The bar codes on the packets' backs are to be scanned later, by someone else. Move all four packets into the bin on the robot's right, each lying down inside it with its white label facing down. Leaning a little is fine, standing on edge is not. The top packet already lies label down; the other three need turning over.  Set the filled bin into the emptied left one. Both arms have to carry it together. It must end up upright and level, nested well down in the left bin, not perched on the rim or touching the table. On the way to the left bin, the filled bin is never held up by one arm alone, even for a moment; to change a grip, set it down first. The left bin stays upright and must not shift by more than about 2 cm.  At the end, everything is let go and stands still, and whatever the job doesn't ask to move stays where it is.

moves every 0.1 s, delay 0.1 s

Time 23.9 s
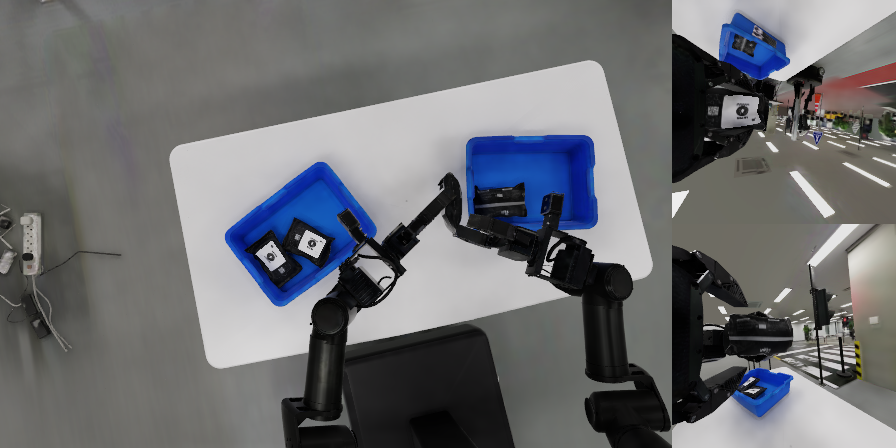C586 R552739265406504533501599490103e636741170 L555740279572504569496401510065e491736155

R488500504500500500460e503498507 Le492497500
R496500502500500500460e508498504
R500501499501499499460
R499500499501499500465
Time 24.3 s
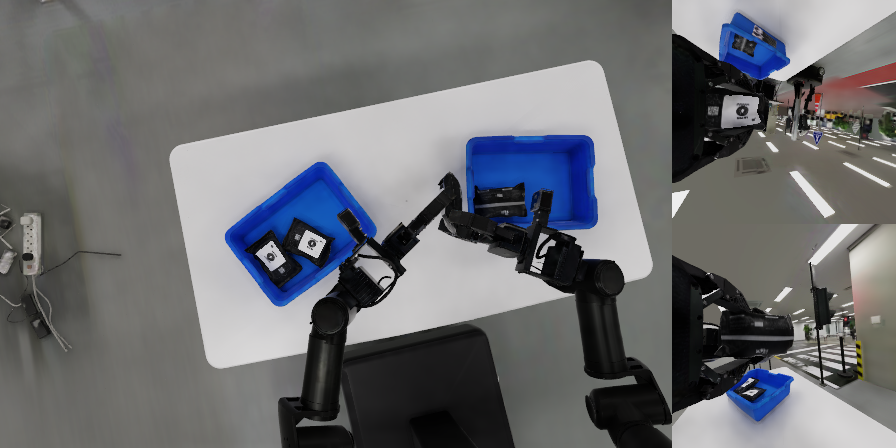C586 R548739266406503533500600490069e636740172 L554741279572505570497401510065e490735155

R499502499500500499480
R499502499500500499483 L502499499
R499502499500500499483 L502499499
R499502499500500500483 L502500499
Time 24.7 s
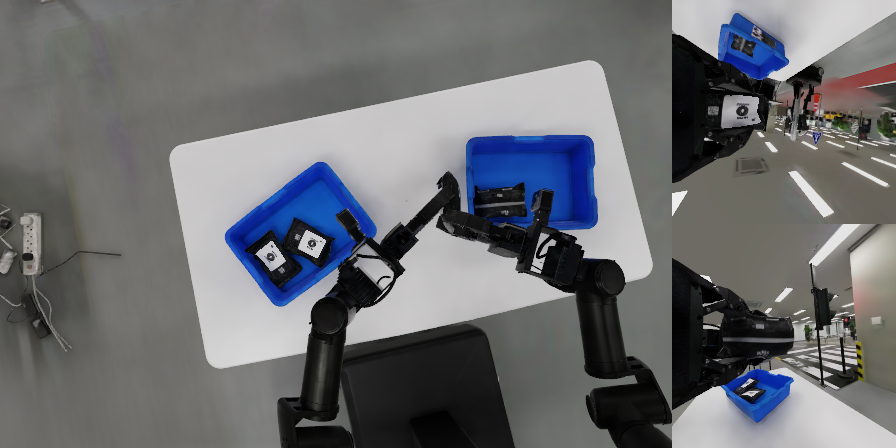C586 R548739266406504533500600491066e636740172 L554740279572505570496401510065e489735155

R499502499 L502500499500500500524
L501499499500500500524
L501499499500500500520
L498501501500499500508
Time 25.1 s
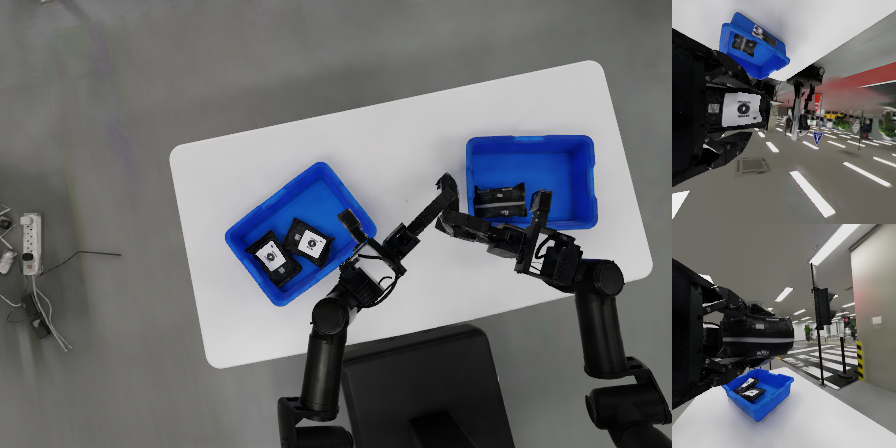C586 R547740266406504533501600491066e636740172 L555740278572504569496401509087e489735155

R502499501 L497503501
R501498501 L497502501
R501498501 L498501501
R501498501 L498500501
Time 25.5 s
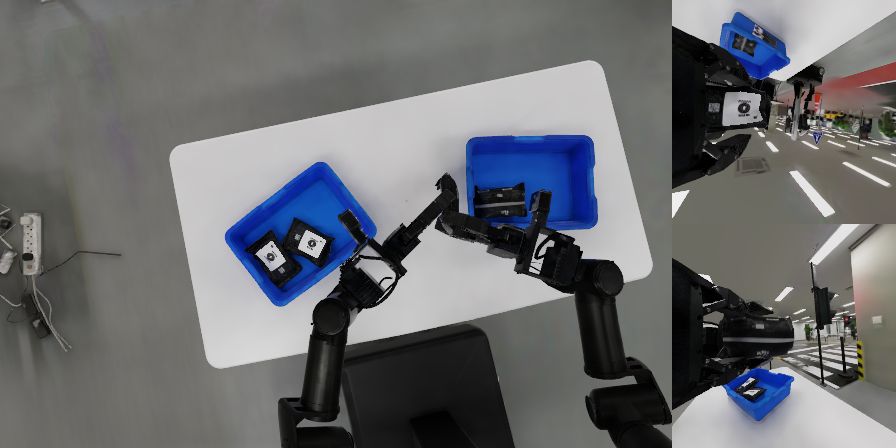C586 R547740266406504533501600490066e636740172 L555740279572504570496401510088e489735155

R505498499 L490500492
R510498497 L481500483
R512500497e523496498 L478504482501504503500
R512501497500500499490e526495499 L480506484503507505500
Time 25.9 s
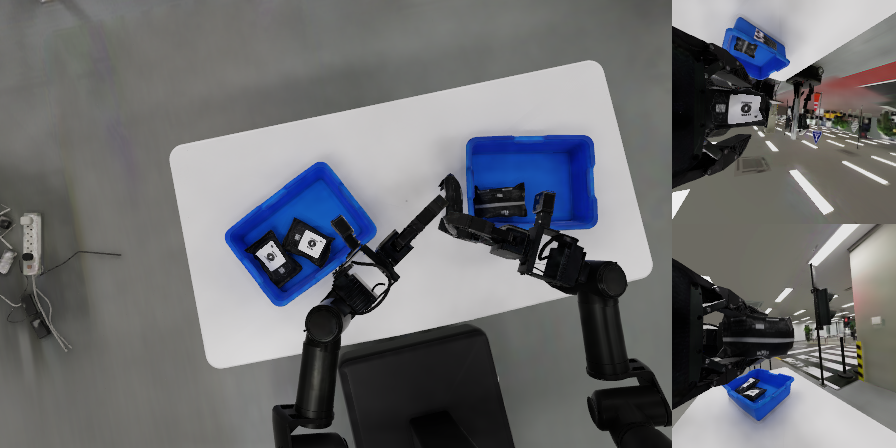C586 R550739265406503533500600490066e638740171 L551740274572504569497400509088e486734152

R509505497498501497490 L480507492505509508500
R508505499497502497490 L482510495507512511500
R509505503496504496490e514498493 L483510498508514512500
R511506507496506495490e515497493 L482510499508514512500
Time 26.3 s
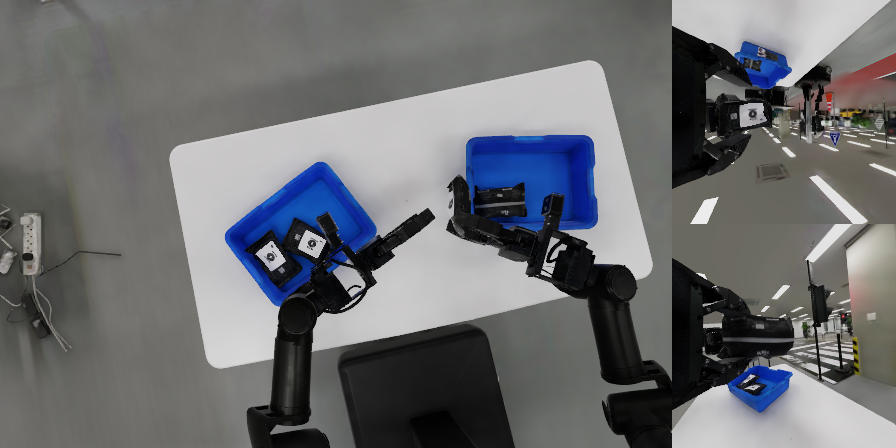C586 R554741266407508536503599487066e644739170 L544744269582508557509400500088e478728157

R508509505495506494490 L483510499508514512500
R507510506494507495490 L483510499507514512500
R508508507494507495490 L483509499507514513500
R510508508494507494490e507499494 L483509499508514513500
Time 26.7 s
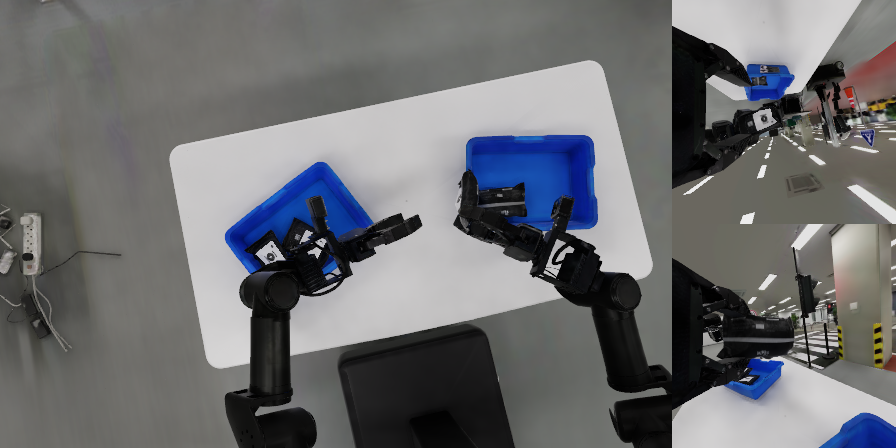C586 R558745269412518544510597479066e647739166 L538749267590517540524404486088e472717169

R510507509494508495490e509498496 L484509498508514512500
R508509507494507494490 L485510497508514512500
R506509506494506494490 L484510497508514512500
R507507508495507494490 L484511497507515513500
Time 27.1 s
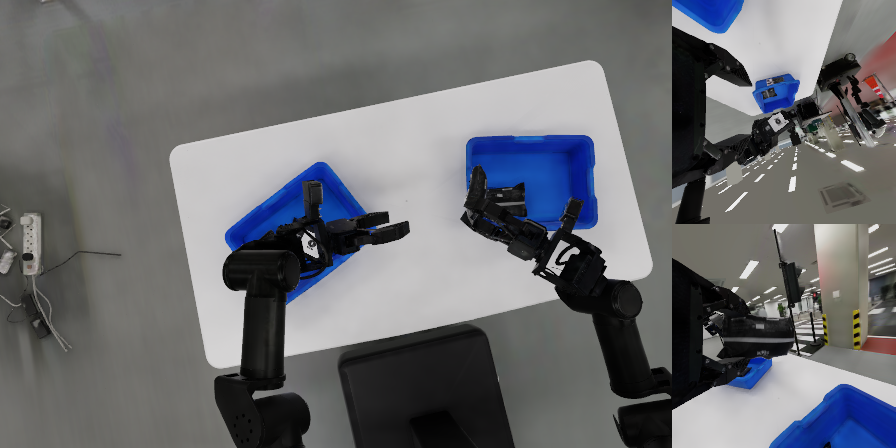C586 R563750274420532552515593467066e649739164 L531753265593529522535413466088e471706179

R508508509495507494490 L484511497507515513500
R508508508494507495490e504498502 L486510497508515512500
R508508509494508495490e506498504 L484512496508514512500
R506507508494507494490 L484512496508514512500
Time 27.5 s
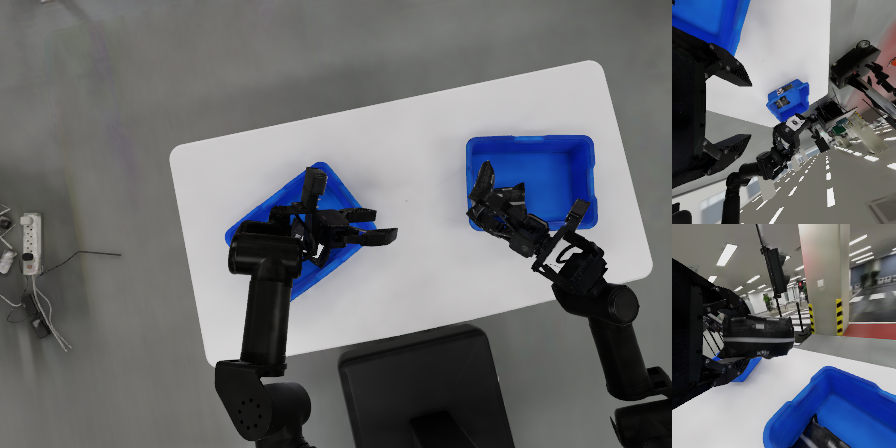C586 R568754278430543557518588457066e647739164 L525758263590544506540424449088e473700185

R506507508495506494490 L484511496508514512500
R506506509495507494490 L484511496507514512500
R507507509494507494490 L484511496507514512500
R506505509495507495490e501498512 L484511496508515512500
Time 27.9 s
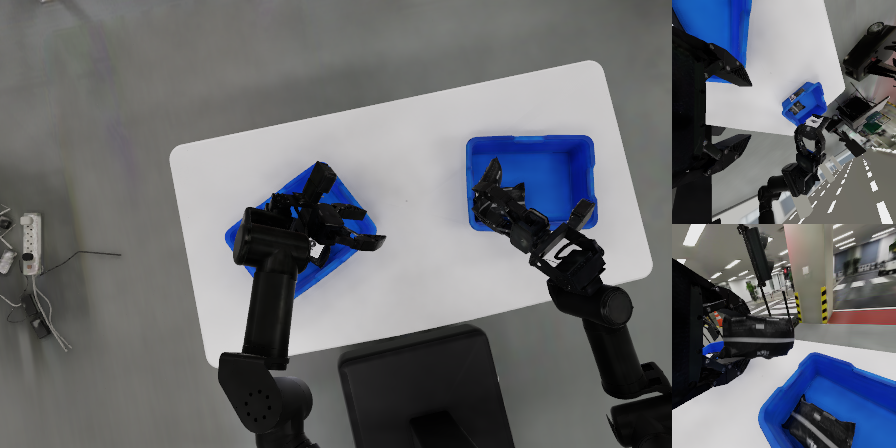C586 R571758281440553559521583448066e646739166 L520763262582556495540436434088e474696188

R508506510495507495490e504496514 L484511496508515512500
R507507509494506494490 L484511496507514512500
R506507510494507494490 L484510496507514511500
R507507510495507494490 L485510496508515511500
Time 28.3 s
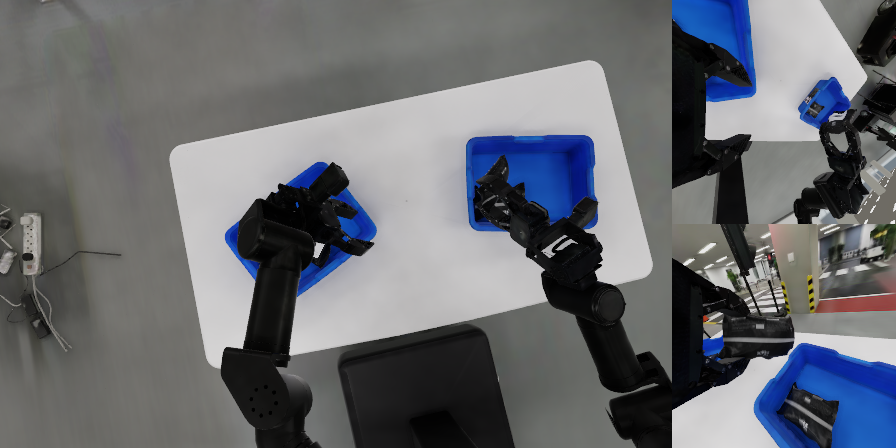C586 R576762285451563560522576439066e645739170 L513768260570570486534451420088e475694190

R506508509495507494490e497497517 L485511496508515512500
R507508510494507494490e499495519 L484511495508515512500
R507508510494507494490 L483510496508515512500
R508507511494507494490 L483510496508514512500
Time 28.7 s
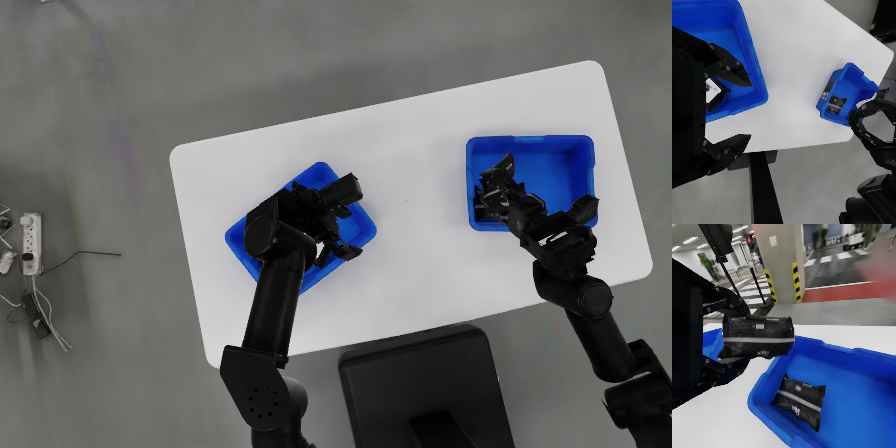C586 R580766289465573559520567429066e642738177 L506773258551584481521467408088e473693189

R507508510494507494490 L484510496508514511500
R507507511495507494490e495493521 L484510495507515511500
R507508510494507495490e497491523 L483511496507515512500
R508508510494507494490 L484510496508515512500
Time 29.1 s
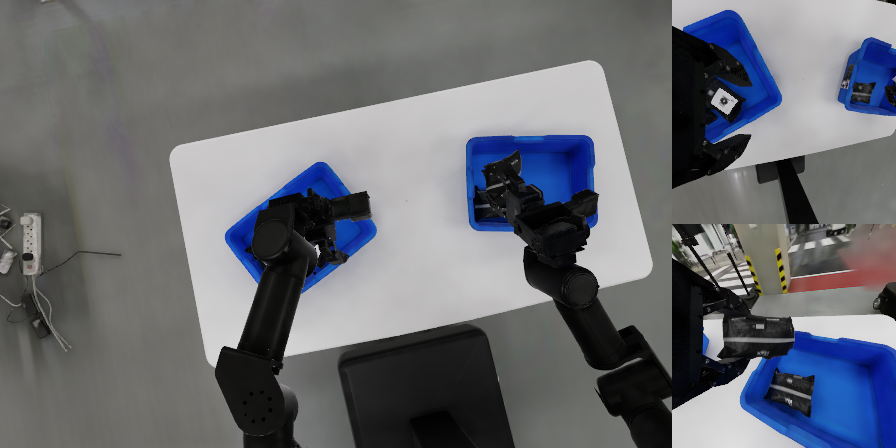C586 R584770292477580555517559421066e638736184 L500778256533593482505480402088e470691187

R508508511495507493490 L484510495508515511500
R507508510494507494490 L484510495508515511500
R508508510494507494490e494487525 L484510496508514511500
R508507511494508494490e495485526 L485510496507515511500
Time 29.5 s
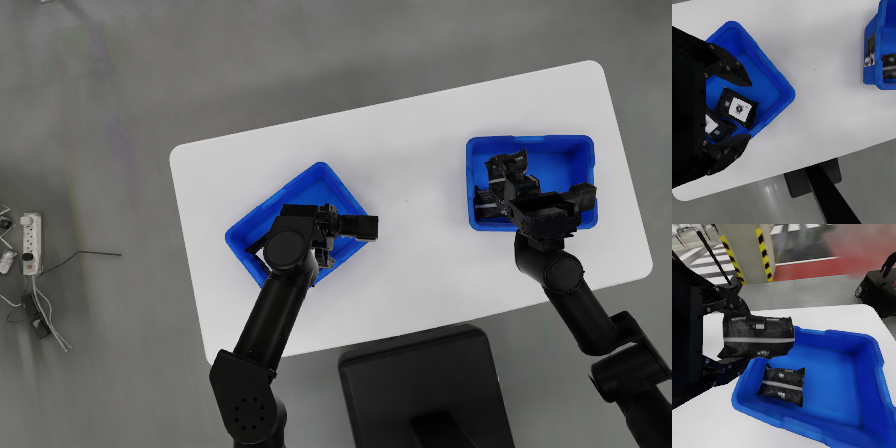C586 R588774296489586550513551415066e634733191 L494782255516598488489490401088e466690184

R509507511494507493490 L484510495507515512500
R508507511495507493490 L485510495508515512500e490502489
R509508511495507494490 L485513495508514511500e491504489
R509508510494507494490e488482524 L488517495507514510500
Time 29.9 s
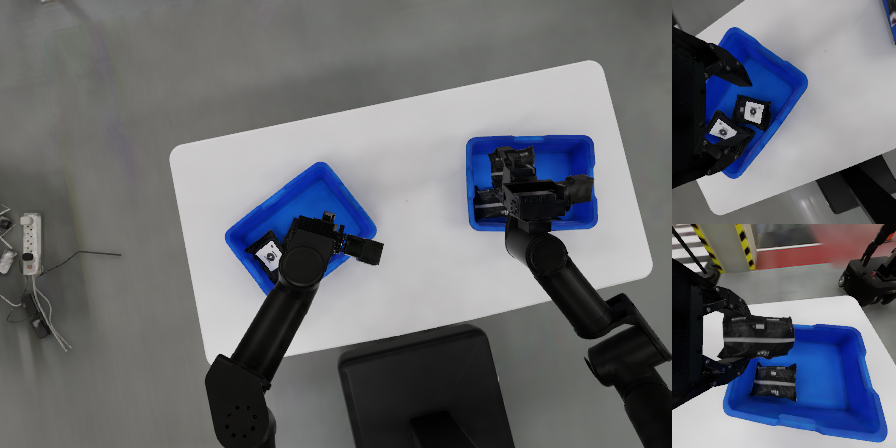C586 R592778300503591542507542409066e630728200 L486786254495600500467498406088e463690181

R507505509495506495490e493482522 L491521495504510508500
R505500508498503496490 L496521497502506504500
R503500505498502497490 L498518499501503502500
R502502502498502498490 L497514499501502502500
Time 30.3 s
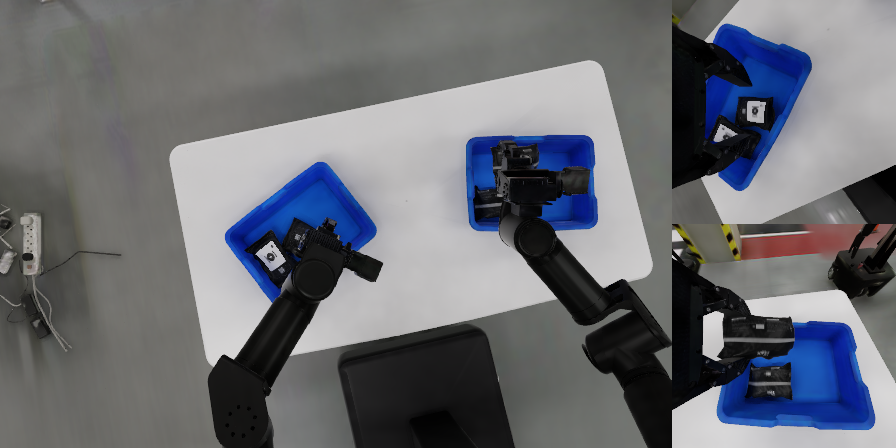C586 R595780302510592537504537407066e627723206 L484793253488599505458500409088e462691179

R501501502e502491509 L498512499501502502500
R502500502500501499490e505491509 L498510499
R504498504500501497490 L498509500500501502500
R501499503 L498508500500502502500
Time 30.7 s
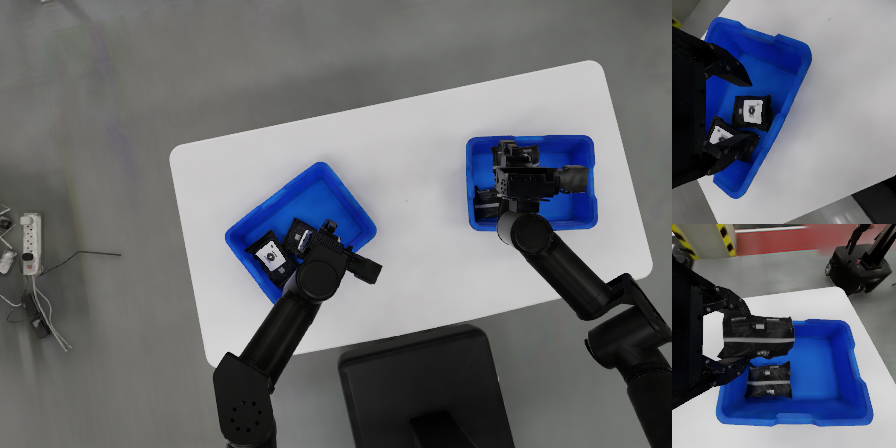C586 R596781303512593535502535406066e626720209 L483797253486599507455500411088e463693180

R500501502 L499509499
R501501501499501499490 L498508499501501501500
Re502493507 L498505500
R499498501e503493506 L500502499
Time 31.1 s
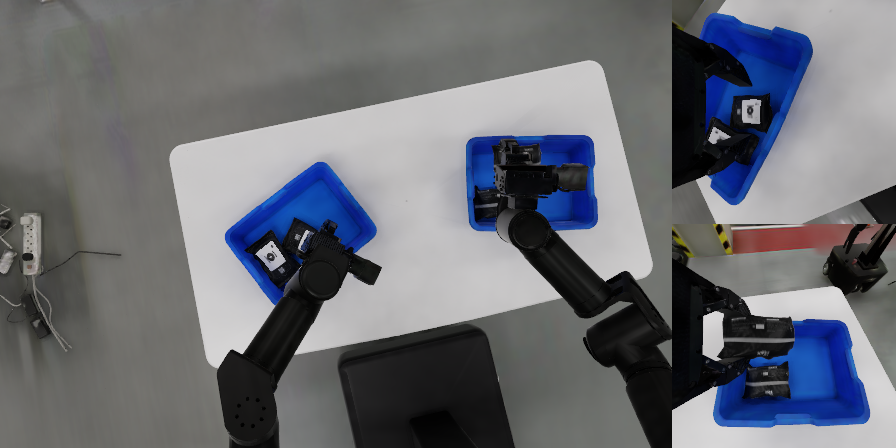C586 R596782303513593534501534406066e626719210 L483800253485599508454500411088e464694180

R501497503
R500498502
hold
hold
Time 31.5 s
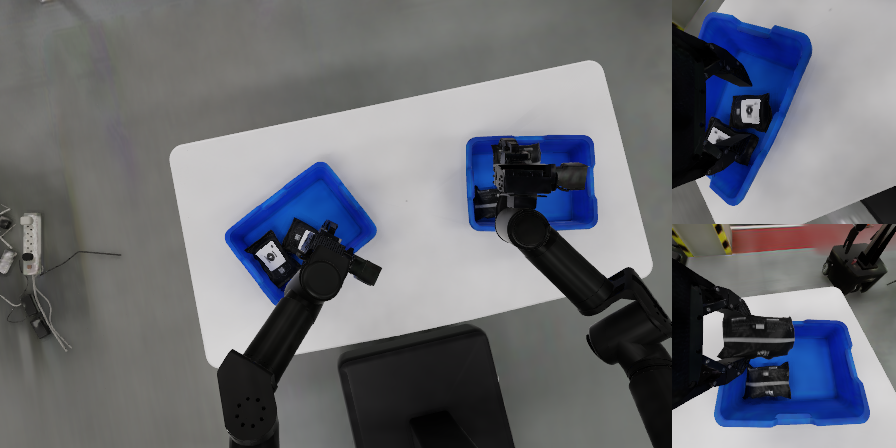C586 R596781303514593534501534406066e626718211 L483800253485598508454500411088e464694180

hold
R501514500 L499503499
R502530499 L499505498500499500500
R503534496 L499506498500498500500
R504535495 L499509499
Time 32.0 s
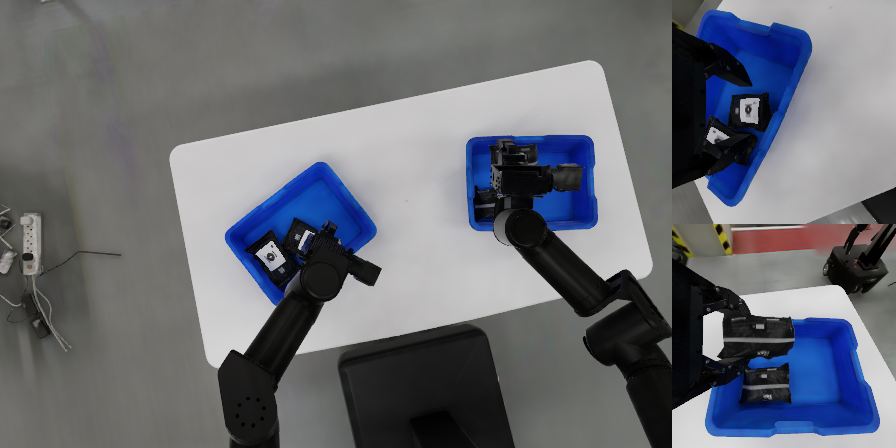C586 R596789304514593534502535406066e624719210 L483801253485598508454500411088e464695180

R503536498 L498513499500498500500
R502527496 L498510498
R502520497 L498514499
R501518500e496497502 L498519501
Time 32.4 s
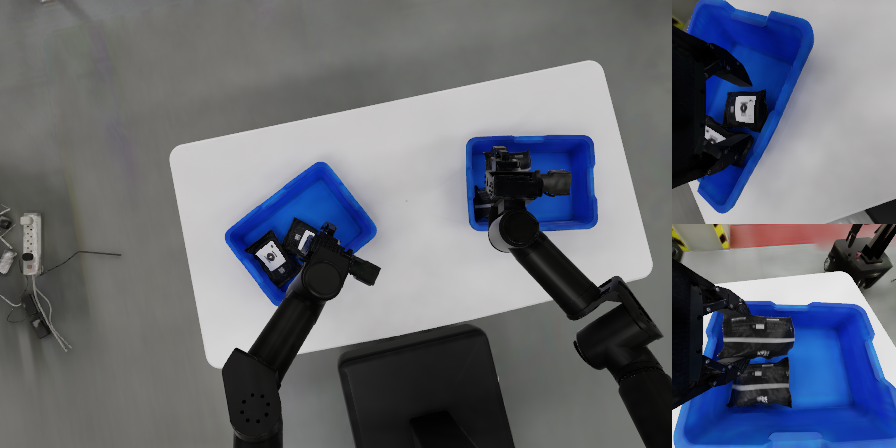C586 R597800304514593534502535406066e621720209 L483806253485598509456501410088e466697180

R501520498e495496503 L498520499
R502516500 L498516498
R501509500500500500514 L498509499499499500460
R499503499500500500511 L499503499499499500460
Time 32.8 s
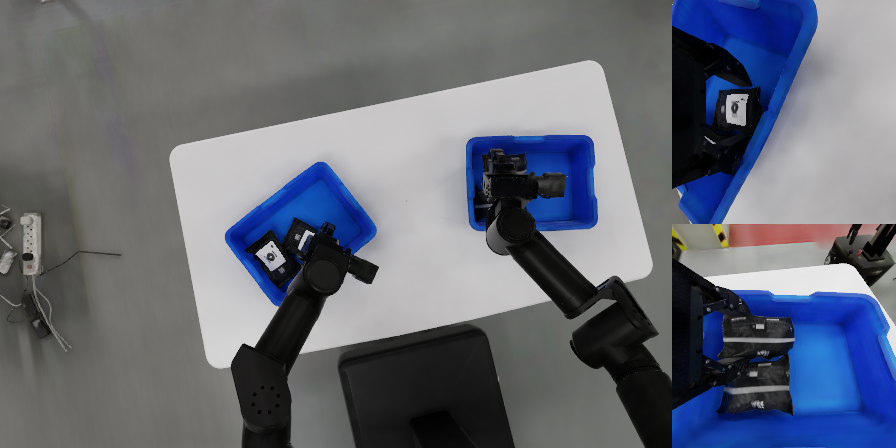C586 R597806303514593534501534406066e619719209 L482812253484598508456500410086e469700181

R500501500500500500508 L499500500500500500466
L500500500500500500482
L500500500500500500483
L499500500500500500483
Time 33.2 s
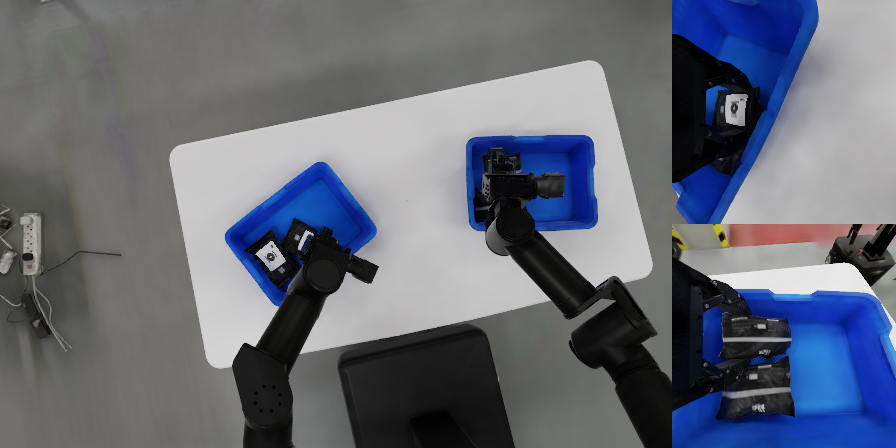C586 R597806303514593534501534406075e618719209 L482812253484598508456500410066e469700182

L499500500500500500483
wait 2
R500486493500500500509 L501481499
R500472487500500500509 L503461498
R498462488502496503510 L505446502499498498490
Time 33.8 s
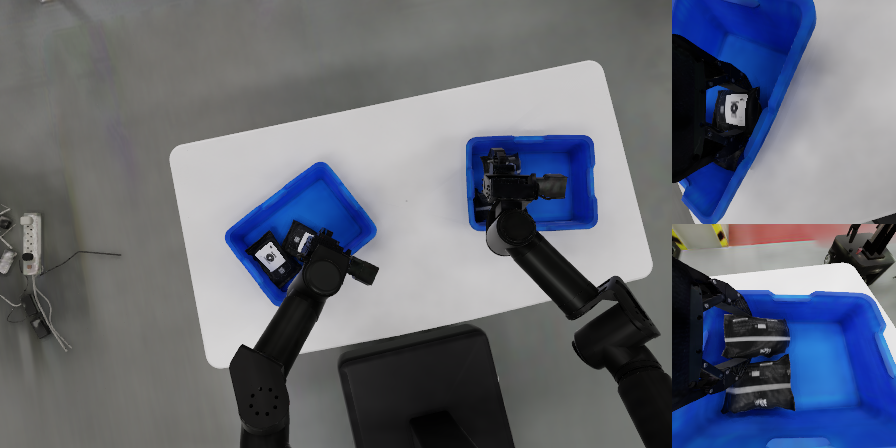C586 R598801301514593533501534406081e624721208 L482806251484599506456499410066e466697181

R497460489503493505506 L507443503498495497490
R499464489505490507500 L510449504495491495490
R496469488506488508500 L514457503493488492490e499492503
R496478485505488509500 L518469505492486491490e507500508
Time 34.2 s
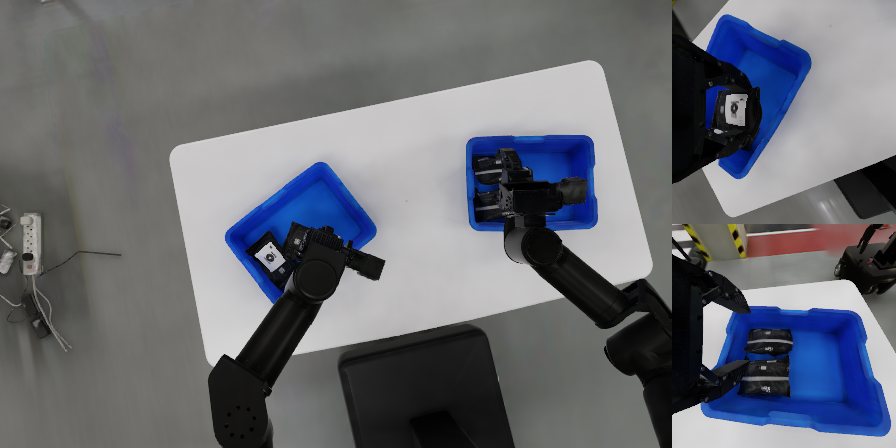C586 R596786296501592540510540409087e640723203 L486786250491599496467493406066e463691180

R494483485505488509500 L521481504491485491490
R495487485505488509500 L523487502490486491490
R495487484505488509500 L522486502490486491490
R497486484505488509500 L522486503490485492490
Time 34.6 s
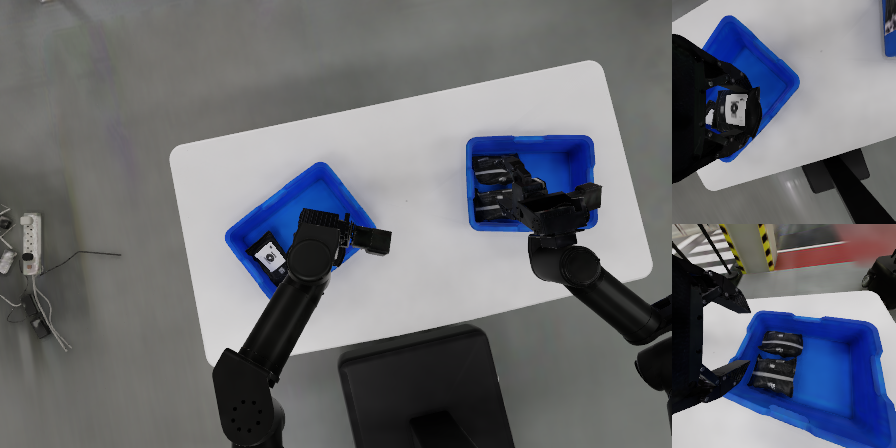C586 R593780291481587545519548414087e655724196 L494780250506598481486482403066e467691185

R497486484504488508500 L523486503490485492490
R497486485504489508505 L523485503490485491490
R496485486505489509505 L522485503490485491490
R497486485505489508505 L522486502490485491490
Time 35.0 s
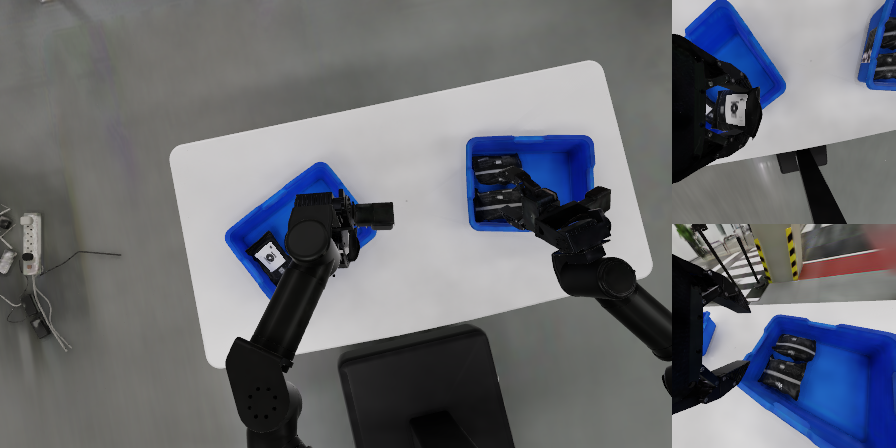C586 R590775286464582545526555421088e665722189 L503775251521593471501470405066e473691189

R498487485505488508500 L523486502490485491490
R496486485505488508500 L522486502490485492490e514494511
R498487486505489508500 L523486502490486492490e513493511
R497486485505489508500 L520485503490486493490
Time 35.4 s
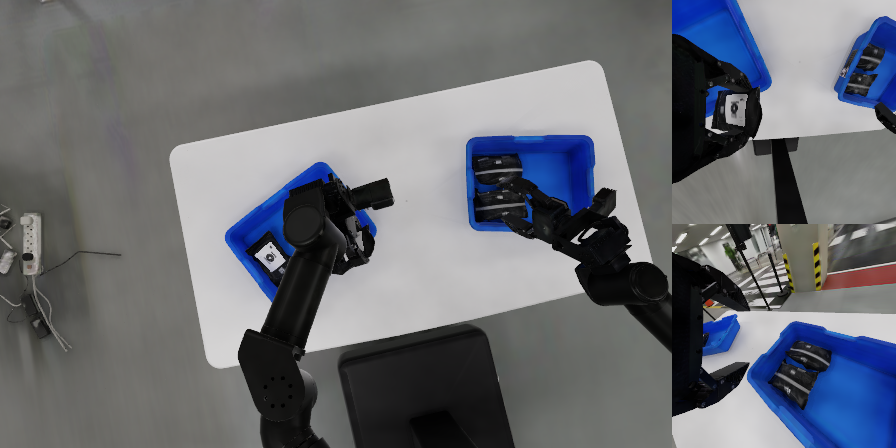C586 R587768280446572543531565430092e674718184 L512769251539584463516455412066e479691194

R498488485505489508500 L521485502490485492490
R498488486505488508500 L522485502490485491490
R498489486504488508500 L522486502490485491490
R499488487504489508500 L523486502490485491490
